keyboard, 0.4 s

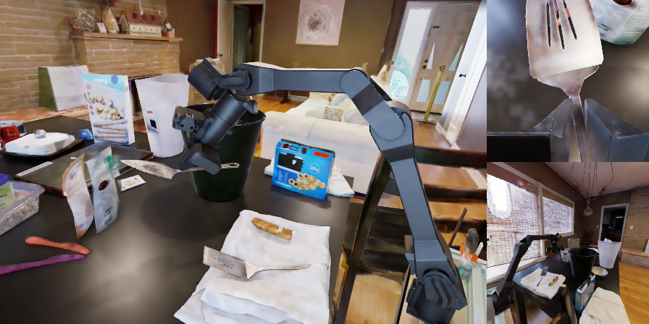R -121 258 549, -61 79 0, -21 -15 97, 7. Camera 476, 2 41 91, 100 -4 0

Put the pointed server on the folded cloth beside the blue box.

> d57 r60 w43 i2 e9 j5 x7
